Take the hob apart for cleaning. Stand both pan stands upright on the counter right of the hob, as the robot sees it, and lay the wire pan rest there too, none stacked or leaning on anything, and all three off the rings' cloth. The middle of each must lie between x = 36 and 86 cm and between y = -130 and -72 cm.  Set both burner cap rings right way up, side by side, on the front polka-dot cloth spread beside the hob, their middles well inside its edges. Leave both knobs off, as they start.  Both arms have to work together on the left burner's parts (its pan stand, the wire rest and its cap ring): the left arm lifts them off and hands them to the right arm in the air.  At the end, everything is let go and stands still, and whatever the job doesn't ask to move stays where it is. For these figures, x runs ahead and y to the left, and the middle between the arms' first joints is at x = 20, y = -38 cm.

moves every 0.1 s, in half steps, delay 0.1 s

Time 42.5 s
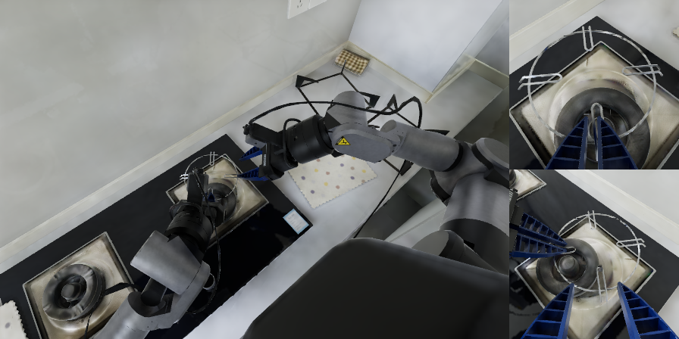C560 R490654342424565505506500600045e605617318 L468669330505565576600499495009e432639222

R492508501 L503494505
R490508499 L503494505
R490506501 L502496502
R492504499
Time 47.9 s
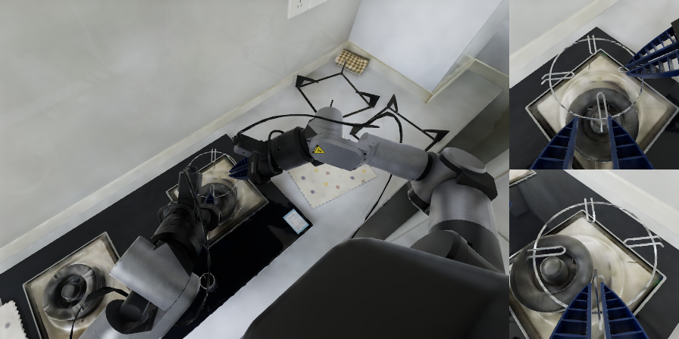C560 R484668348423564504505500600009e598626318 L463656320505564577600499494030e424631216

R519506535500504498492 L443504458
R526506542500508498492 L439512457499496496500
R532506545500508500492 L439512457499494496500
R538504548500514500492 L439514457498494498500
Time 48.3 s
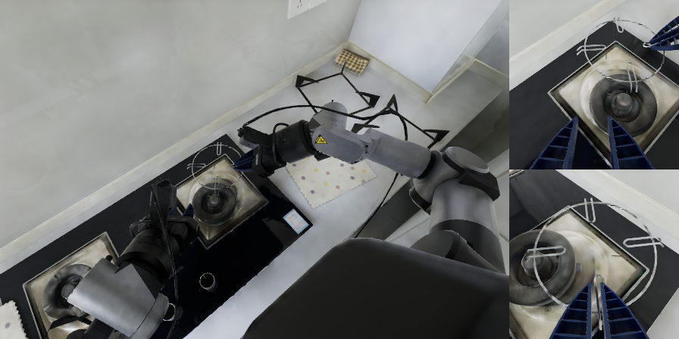C560 R488669354423564506508500600009e600625318 L453656314504564577600498496030e419627205

R542502548498520498492 L441512457498496498500
R542502544500520498492 L440514455499496496500
R542502542500522498492 L440514455499496496500
R543502538500522498492 L440516455497496495500
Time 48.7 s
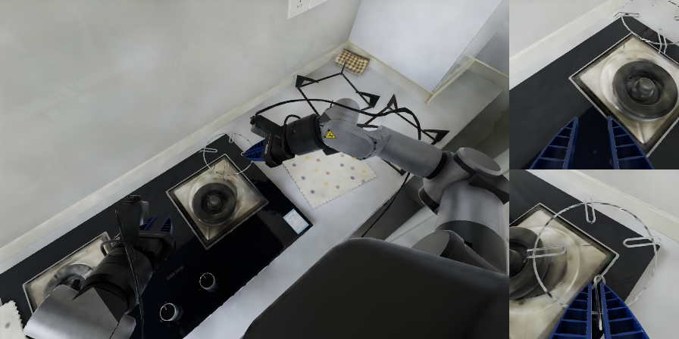C560 R496669364426564518524501597009e603623316 L442657306505563577600496497030e417623191

R543500540500520500492 L437516457497494495500e503488438
R543502540500520500492 L437516457498494498500e506488440
R542506544500522498492 L440516455499494496500
R540506542500522498492 L438518455499494496500
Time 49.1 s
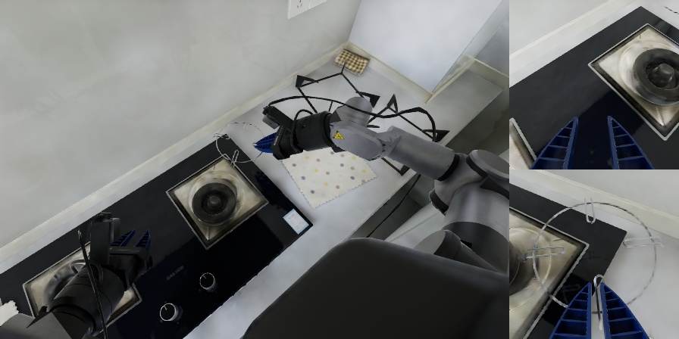C560 R504669374430564530540501592009e607622314 L429658297504563578600494500030e417618178

R540504542500522498491 L438518455498496498500
R542506542500522498492 L440518455497496495500
R540506544500522498492 L438518455497494495500
R540508544500522500492 L438518455498494498500
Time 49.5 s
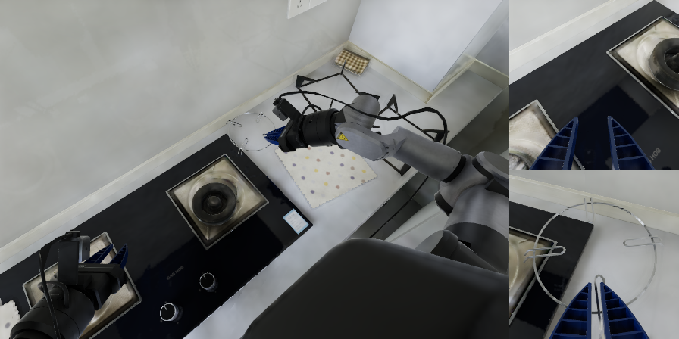C560 R512669383436564542554500584009e609622313 L417660289504563578600492501030e418612170

R537506542500522500492 L440520455497494495500e511488467
R535508537498520500492 L440518455497494495500e512494471
R532508533498518500492 L440518455499494496500
R530508533500516498492 L442518455499494496500
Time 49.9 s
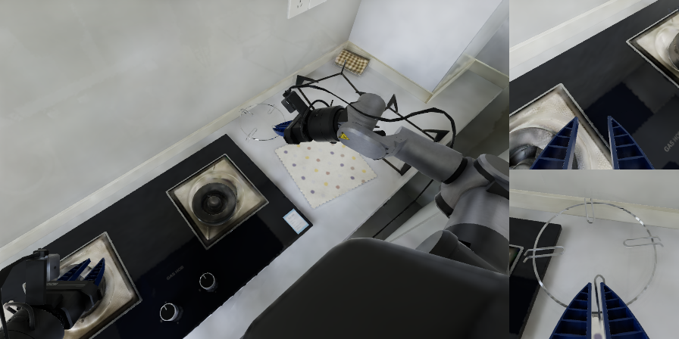C560 R519670391442564550566501575009e609623312 L405662281504563578599490503030e420610164

R526508528500514498492 L444518456499494496500
R522506527500514500492 L449516460499496496500
R519506525500514500492 L453518463497496495500
R517506523500512500492 L460516470499496496500
